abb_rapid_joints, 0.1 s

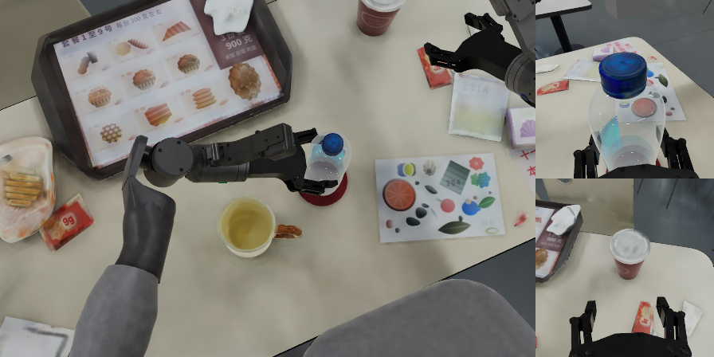R joints -7 17 24 -116 -10 54 48, 464 -330 215, 78 21 -58, 27 -96 2, 72. L joints -35 16 52 -62 -19 -6 -69, 372 -101 111, -23 -91 -34, -97 25 -1, 65. Camera 131 93 1134, 24 -9 -97, -36 -93 0
T_ROB_R: MoveAbsJ [-6.9,17.1,23.8,-116.2,-10.1,54.4,48.4], vmax, fine, tool0;
T_ROB_R: g_MoveTo 72.4;
T_ROB_L: MoveAbsJ [-35.2,16.2,52.0,-61.9,-18.7,-5.5,-69.0], vmax, fine, tool0;
T_ROB_L: g_MoveTo 65.2;

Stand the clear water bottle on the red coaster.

T_ROB_L: MoveAbsJ [-35.0,16.2,51.9,-61.5,-18.6,-5.9,-69.0], vmax, fine, tool0;
T_ROB_L: g_MoveTo 72.4;
